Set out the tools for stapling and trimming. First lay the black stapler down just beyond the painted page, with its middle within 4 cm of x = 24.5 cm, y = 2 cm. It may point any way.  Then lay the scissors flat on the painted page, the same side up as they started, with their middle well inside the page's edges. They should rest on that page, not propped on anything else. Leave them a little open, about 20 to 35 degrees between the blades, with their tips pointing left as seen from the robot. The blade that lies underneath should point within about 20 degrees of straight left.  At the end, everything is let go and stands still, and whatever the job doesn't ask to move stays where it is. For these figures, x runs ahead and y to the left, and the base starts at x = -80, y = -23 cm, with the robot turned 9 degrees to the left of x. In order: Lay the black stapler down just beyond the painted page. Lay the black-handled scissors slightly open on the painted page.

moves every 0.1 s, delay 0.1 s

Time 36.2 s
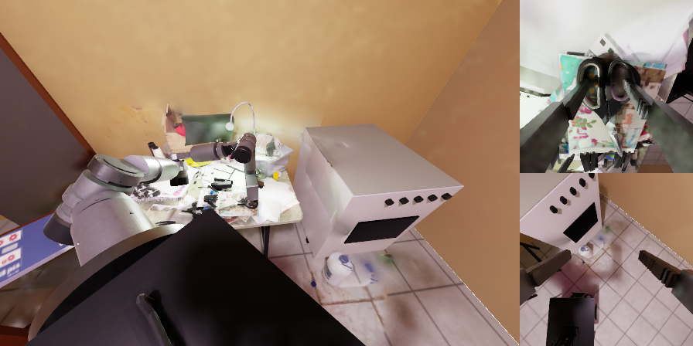C542 R652590270533586538575501434092e611588232 L486651370500600501514501401060e419593369 E542542

L500500500500500500526
L500500500500500500513
hold
hold
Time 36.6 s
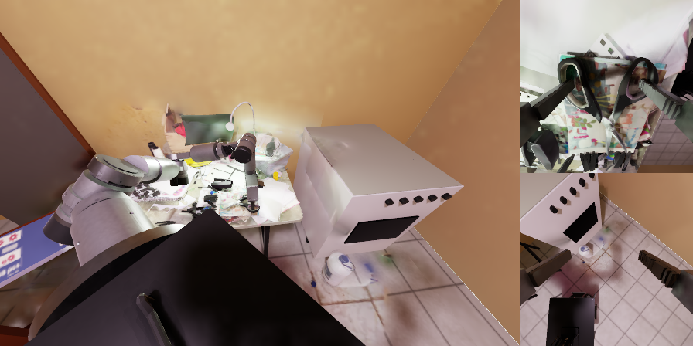C542 R652590270533586538575501434092e611588232 L486651370500600501514501401086e419593369 E542542

hold
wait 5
L500496500500500500491
L500492500500500500491
L500482500500500500495
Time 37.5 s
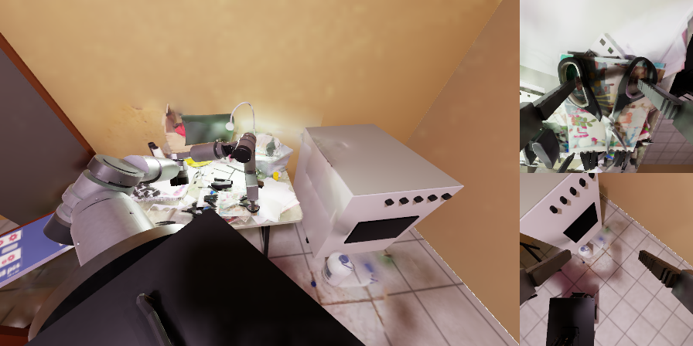C542 R652590270533586538575501434092e611588232 L485650369500600501514501401081e420592369 E542542

L500474500
L501466500
L501461501
L501463501
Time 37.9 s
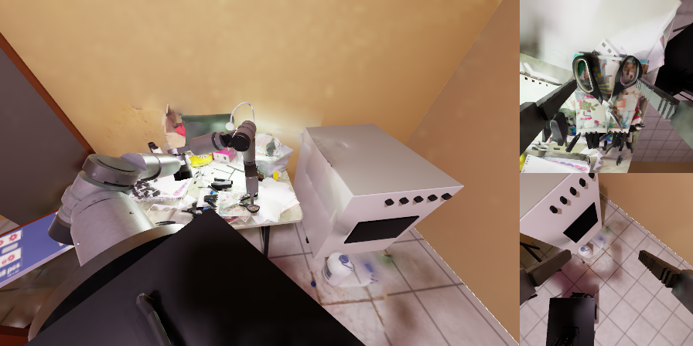C542 R652590270533586538575501434092e611588232 L485638369500600501515501401079e422587371 E542542

L500467500
L500482500
L501495500
hold
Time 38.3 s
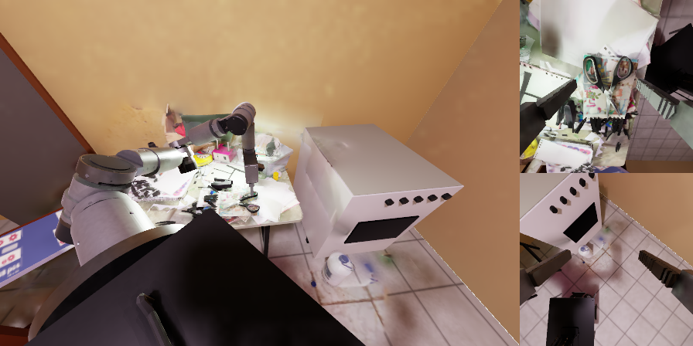C542 R652590270533586538575501434092e611588232 L486627370500600501514501401079e425582374 E542542

hold
hold
hold
hold
